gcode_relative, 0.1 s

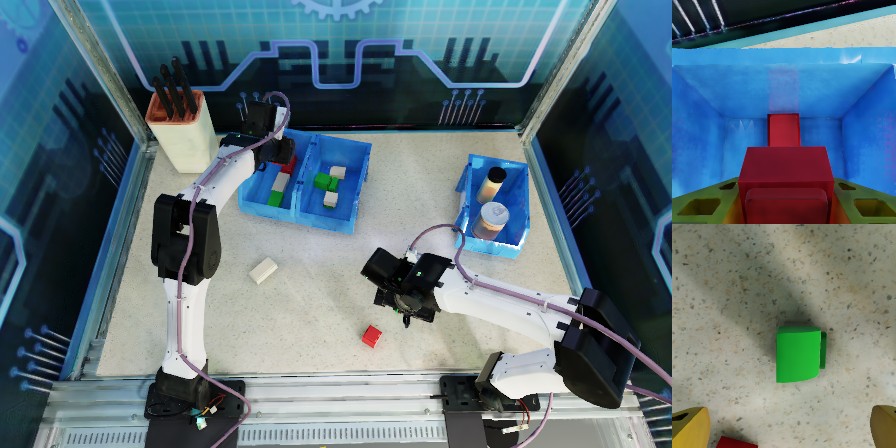R 180 -135 82, 26 -6 -96, -31 -95 -3, 74. L 580 147 133, 66 -17 -73, -25 -97 1, 31. Camera -118 22 918, 51 -2 -86, -2 -100 1

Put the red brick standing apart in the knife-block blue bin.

T1 G91 G1 X0.0 Y0.0 Z0.0 A0.0 B0.0 C0.0 S74.1
T2 G91 G1 X0.0 Y0.0 Z0.0 A0.0 B0.0 C0.0 S0.0
